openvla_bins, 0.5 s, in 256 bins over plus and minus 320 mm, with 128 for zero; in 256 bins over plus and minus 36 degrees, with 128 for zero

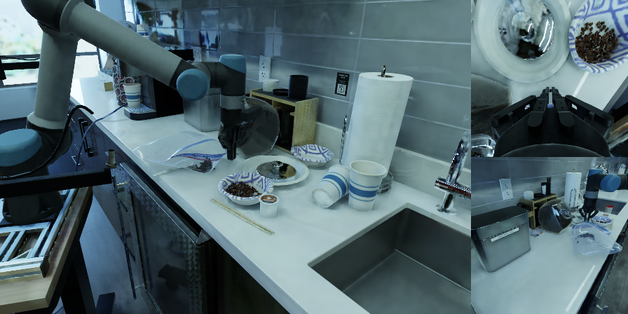R -12 -11 1001, -2 92 40, -51 33 -79, 7. Camera 460, 1 -92 -40

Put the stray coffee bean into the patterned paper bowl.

128 128 128 128 128 128 0
